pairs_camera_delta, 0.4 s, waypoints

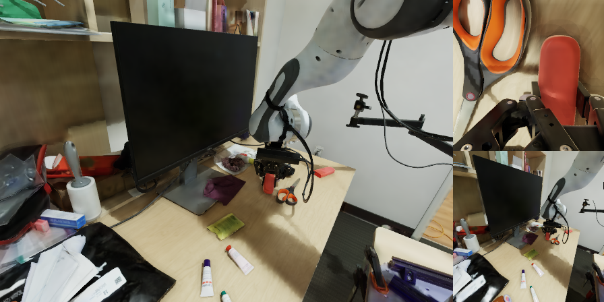R 162 123 881, -7 89 45, -98 -15 14, 39. Camera 507, 8 -89 -45

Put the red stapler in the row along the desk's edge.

position x=+5 y=-26 z=-32 rotation rx=-0.2 ry=+7.4 rz=+3.6 grip=-39
